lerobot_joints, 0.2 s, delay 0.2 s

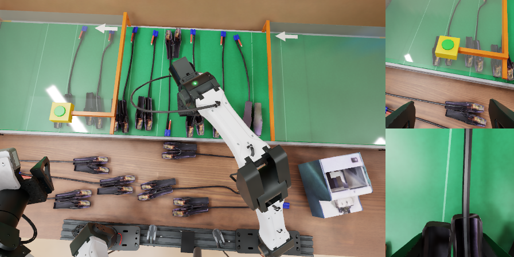R joints 32 130 113 -65 5 26, 411 -7 88, 17 2 -99, 9 -100 0, 46. L joints 53 46 60 -61 30 30, 194 365 283, 75 16 -64, 19 -98 -1, 64. Camera 145 3 858, 25 -1 -97, 3 -100 2
{"right_j1.pos": 32.0, "right_j2.pos": 129.6, "right_j3.pos": 113.3, "right_j4.pos": -64.6, "right_j5.pos": 4.8, "right_j6.pos": 26.1, "right_grip.pos": 49, "left_j1.pos": 52.7, "left_j2.pos": 45.8, "left_j3.pos": 59.6, "left_j4.pos": -61.3, "left_j5.pos": 30.2, "left_j6.pos": 30.0, "left_grip.pos": 67}

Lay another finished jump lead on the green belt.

{"right_j1.pos": 32.2, "right_j2.pos": 131.3, "right_j3.pos": 112.6, "right_j4.pos": -60.1, "right_j5.pos": 6.2, "right_j6.pos": 29.7, "right_grip.pos": 31, "left_j1.pos": 52.7, "left_j2.pos": 45.8, "left_j3.pos": 59.6, "left_j4.pos": -61.3, "left_j5.pos": 30.2, "left_j6.pos": 30.0, "left_grip.pos": 68}
